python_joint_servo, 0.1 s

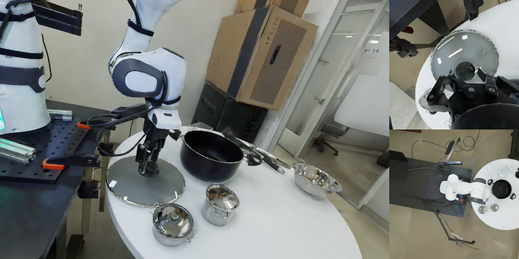R joints 3 30 -6 -159 -15 189 43, 341 0 49, 0 0 -100, 51 86 0, 70. Camera 278 -511 411, 30 88 -37, 94 -20 28
arm.servo_j([0.048, 0.517, -0.104, -2.768, -0.260, 3.294, 0.751])
arm.gripper.move(0.070)

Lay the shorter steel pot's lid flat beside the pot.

arm.servo_j([0.043, 0.503, -0.104, -2.775, -0.263, 3.286, 0.749])
